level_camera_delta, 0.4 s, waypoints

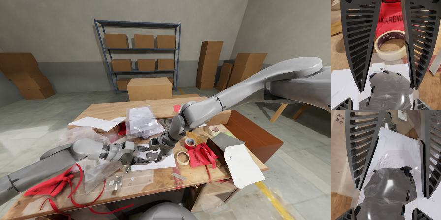R -57 552 358, -39 91 18, -29 -30 91, 58. L -103 551 355, 72 62 31, 20 25 -95, 65. Base. Camera 679, 0 52 85, 100 0 0

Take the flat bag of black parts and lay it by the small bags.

R500499502500500500539 L501501498500500500495 B500500500
